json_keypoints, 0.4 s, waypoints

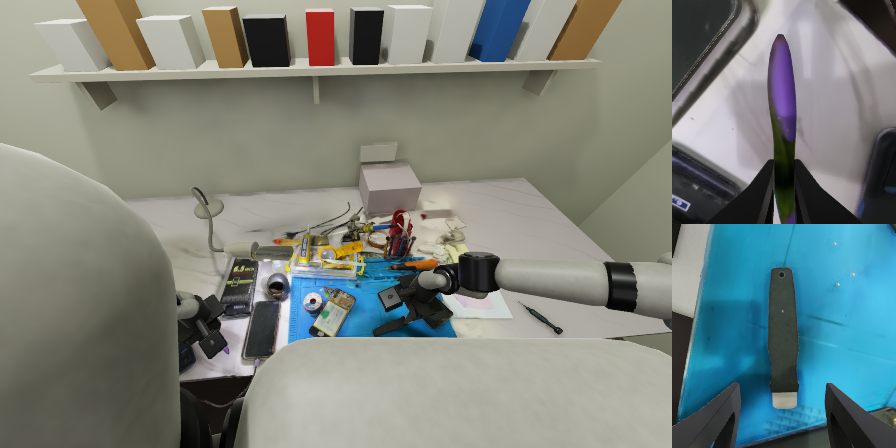R 324 -112 88, -9 26 -96, 94 34 0, 45. L 281 371 55, -6 -7 -100, -71 70 -1, 10. Base. Camera 63 59 683, 69 0 -72, 0 -100 0
{"right": {"points": [334.8, -143.1, 203.3, 293.4, -122.6, 87.9, 354.5, -100.6, 88.2]}, "left": {"points": [288.5, 379.5, 174.5, 270.3, 381.4, 54.9, 291.7, 360.2, 55.1]}, "base": [0.0, 0.0, 0.000]}

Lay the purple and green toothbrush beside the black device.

{"right": {"points": [333.0, -134.6, 198.6, 290.9, -114.3, 83.3, 352.9, -90.9, 83.8]}, "left": {"points": [287.2, 382.9, 166.2, 272.3, 381.0, 46.7, 286.4, 366.8, 46.9]}}
